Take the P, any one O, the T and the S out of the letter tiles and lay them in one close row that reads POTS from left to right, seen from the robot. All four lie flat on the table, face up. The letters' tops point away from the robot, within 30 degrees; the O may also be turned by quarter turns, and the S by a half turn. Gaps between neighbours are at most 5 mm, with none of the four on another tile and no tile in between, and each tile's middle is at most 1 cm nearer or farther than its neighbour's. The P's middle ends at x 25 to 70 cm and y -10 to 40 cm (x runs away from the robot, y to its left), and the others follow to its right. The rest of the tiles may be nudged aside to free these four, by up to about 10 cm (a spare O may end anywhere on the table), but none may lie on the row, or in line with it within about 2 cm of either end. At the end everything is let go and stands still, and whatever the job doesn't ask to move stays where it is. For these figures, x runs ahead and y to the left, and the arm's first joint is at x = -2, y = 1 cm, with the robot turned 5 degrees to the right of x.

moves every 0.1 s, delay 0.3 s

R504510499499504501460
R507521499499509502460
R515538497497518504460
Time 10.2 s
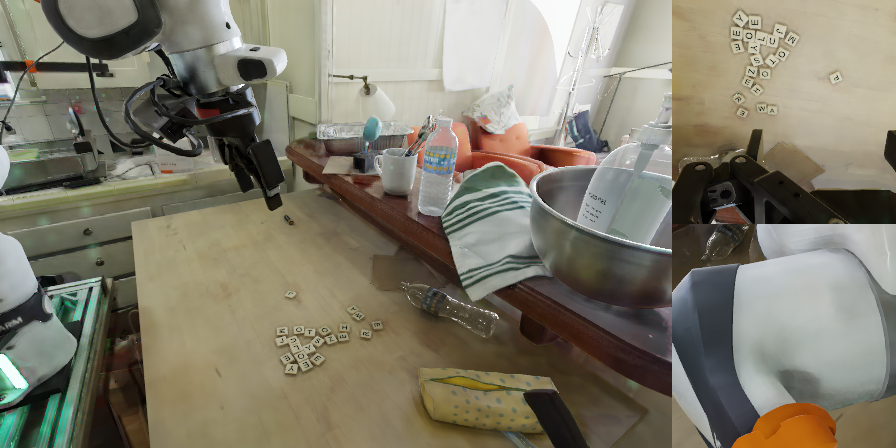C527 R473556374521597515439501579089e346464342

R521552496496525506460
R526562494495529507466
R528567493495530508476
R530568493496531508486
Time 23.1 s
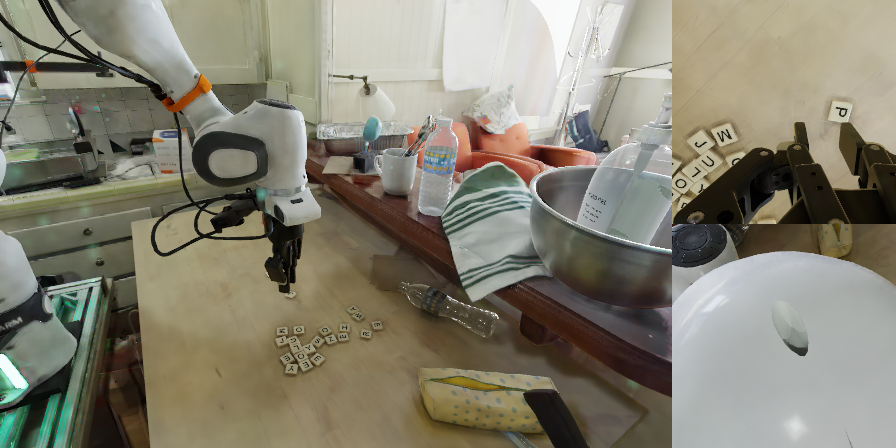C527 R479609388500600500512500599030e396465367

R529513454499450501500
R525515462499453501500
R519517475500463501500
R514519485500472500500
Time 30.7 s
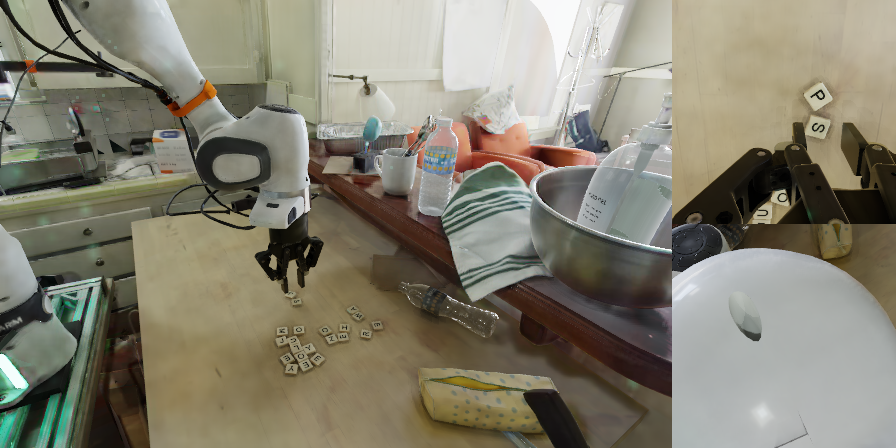C527 R481612393502600500591498541033e398466370

R499500503500506503500
R499500503501503503500
R498500503501502503500
R498500502500502503500
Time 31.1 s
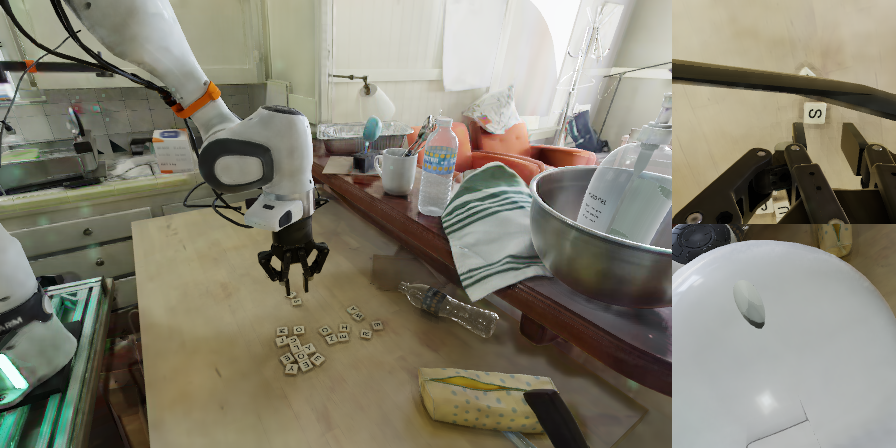C527 R482612392502600500597498526033e398466370

R498499502
R498499501
hold
hold
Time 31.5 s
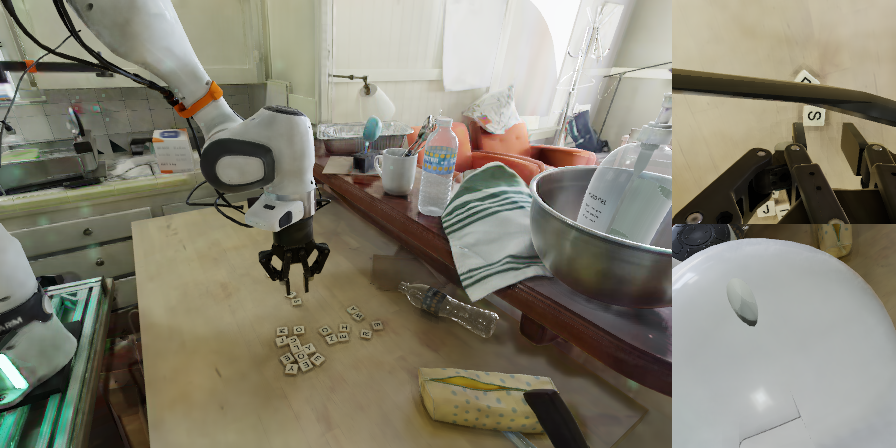C527 R482612392500600500597500525033e399466371

hold
hold
hold
hold
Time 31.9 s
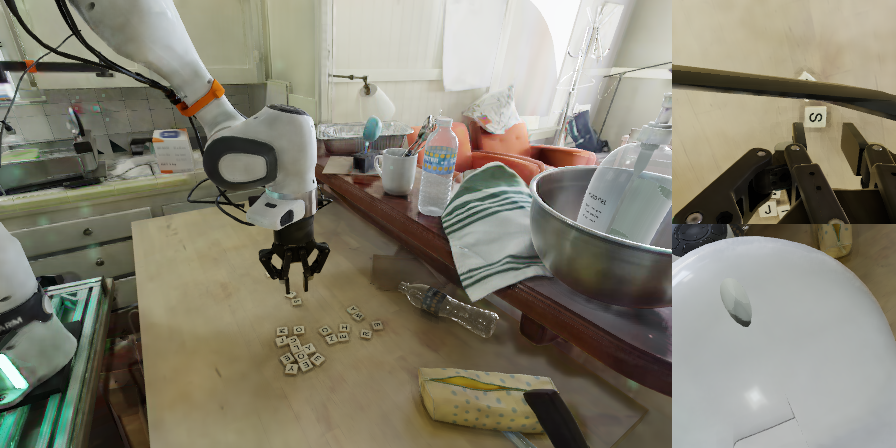C527 R482612392499600500597501524033e399466371

R500504500
R500507500
R501510501
R502512501
R503513502
R504513502
R505513503501499497500
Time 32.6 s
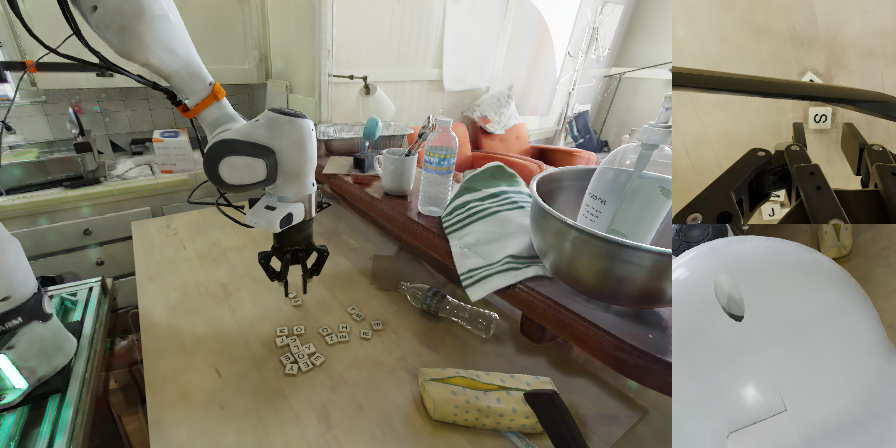C527 R481614392498600499597502523033e400467372

R505513503501498497500
R505511503501498497500
R505510502501497497500
R505506502501497497500
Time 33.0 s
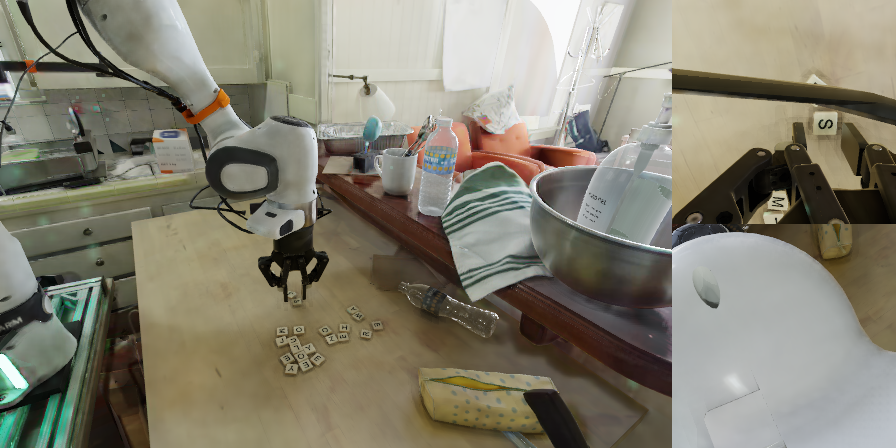C527 R481617392497600499598503522033e402468373

R505504502502497497500
R505502502502497497500
R505501502502497497500
R505501501501497497500
